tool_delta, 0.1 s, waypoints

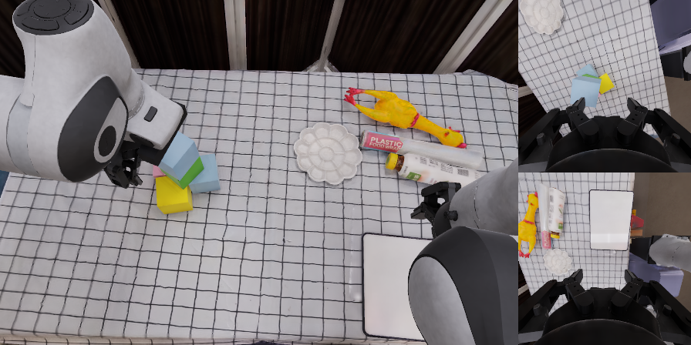R 252 517 93, -1 100 1, -7 1 -100, 85. L -185 572 257, -1 100 0, -38 -1 -93, 85. Camera 831, 2 93 38, 100 -2 0

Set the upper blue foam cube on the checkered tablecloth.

L498450518500501518500
